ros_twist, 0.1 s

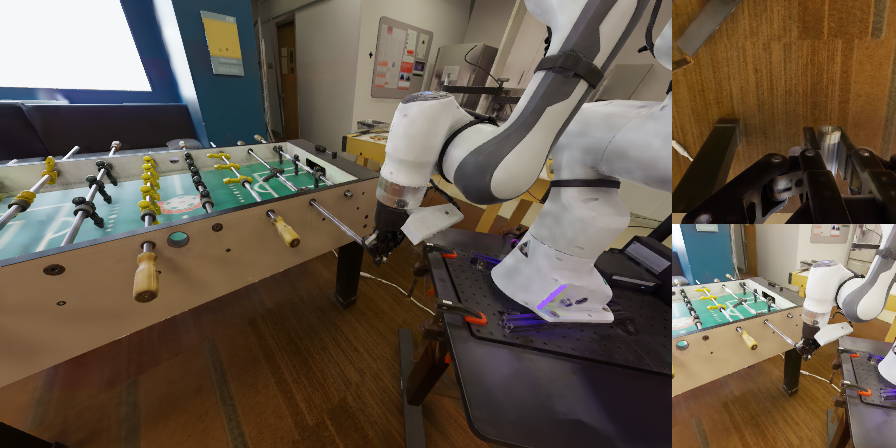R 355 24 66, 3 -4 -100, 71 70 -1, 17. Camera 415 423 415, 11 -83 -55, -98 -17 5

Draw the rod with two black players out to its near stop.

twist: {linear: {x: 0.000, y: -0.004, z: 0.000}, angular: {x: 0.00, y: 0.00, z: 0.00}}
gripper: {position: 0.000}
